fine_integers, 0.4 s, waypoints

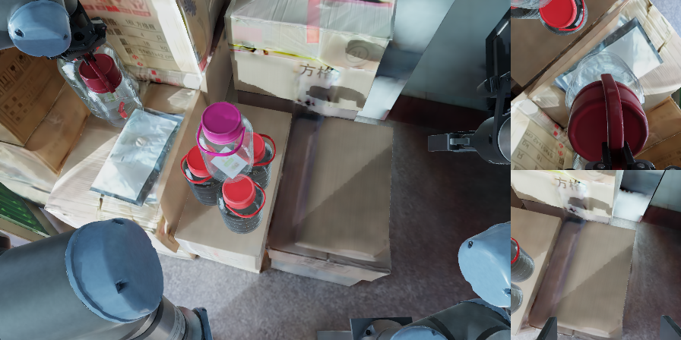R 373 -375 1274, 47 -2 -88, -1 -100 1, 87. L 633 382 1266, 20 14 -97, -59 81 0, 13. Camera 60 6 1832, 43 0 -90, -3 -100 -2
37267,-37525,127398,30368,-182,7521,8682,63274,38241,126593,-9048,27587,1111,1328

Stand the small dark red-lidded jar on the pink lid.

37265,-37528,127401,30364,-173,7518,8706,60222,26886,135069,-5509,28352,641,17
